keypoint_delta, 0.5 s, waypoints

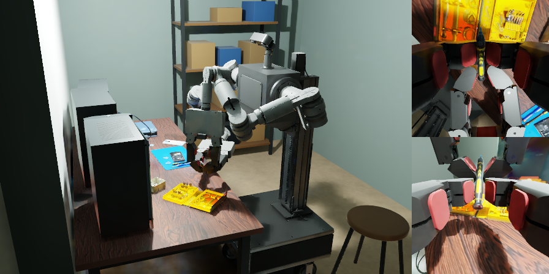R -6 751 1610, -27 8 -96, -96 1 28, 19. L -16 745 1576, -6 99 -16, -92 0 38, 2. Camera 852, 0 34 94, 100 0 0

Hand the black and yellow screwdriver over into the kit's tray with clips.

R505501522539501490460502513 L500500501503501500495501504
